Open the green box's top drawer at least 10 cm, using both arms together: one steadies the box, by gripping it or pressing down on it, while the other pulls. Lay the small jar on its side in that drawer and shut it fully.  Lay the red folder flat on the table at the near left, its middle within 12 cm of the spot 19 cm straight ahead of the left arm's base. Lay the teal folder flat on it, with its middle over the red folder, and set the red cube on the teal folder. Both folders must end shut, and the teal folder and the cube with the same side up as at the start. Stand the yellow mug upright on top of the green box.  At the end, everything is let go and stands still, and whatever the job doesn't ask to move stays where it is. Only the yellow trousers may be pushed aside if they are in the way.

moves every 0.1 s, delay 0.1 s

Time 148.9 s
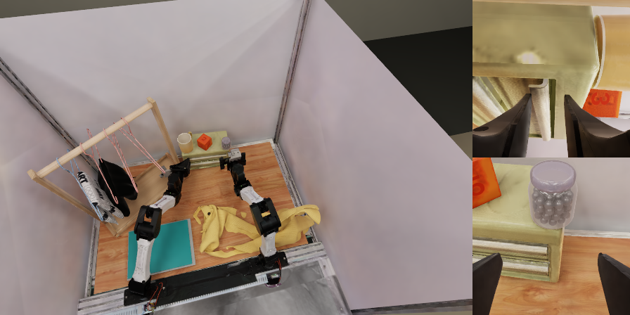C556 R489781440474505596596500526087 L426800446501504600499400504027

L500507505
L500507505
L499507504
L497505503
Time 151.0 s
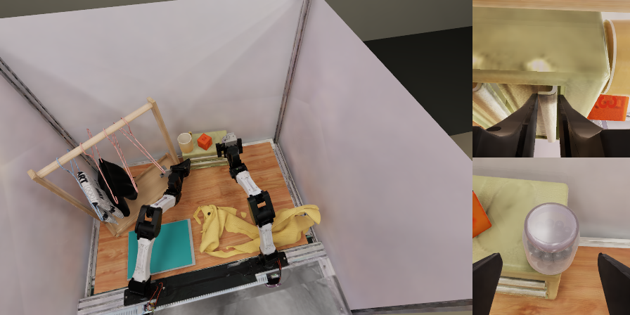C556 R485777457476520595597498525087 L426802447501506600500400506016

R493529519488500499500 L501500500501500500485
R494530514490500500500
R496531508492500500500
R496530506495500501500
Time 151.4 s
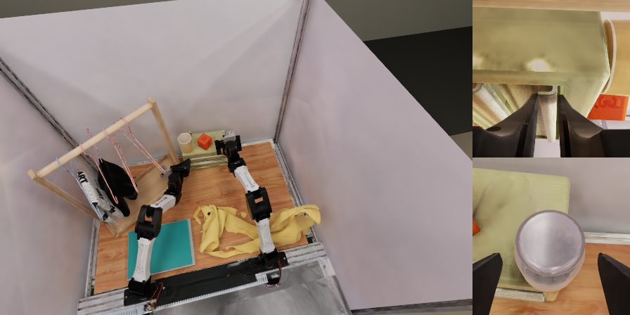C556 R483783462477528593597498525087 L426802447501505600500400505016

R496526506497500501500
R496526506
R496522505
R497520504
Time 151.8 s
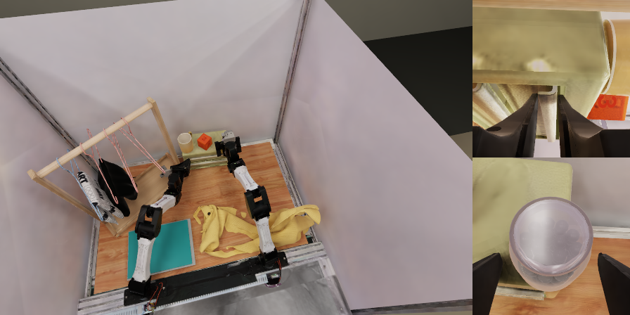C556 R483787463477530593597498525087 L426802447501505600500400505016

R497520503497500501500 L501500497
R497520503497500501500 L501500494
R497520503497500501500 L504500481
R497520503497500501500 L506500469
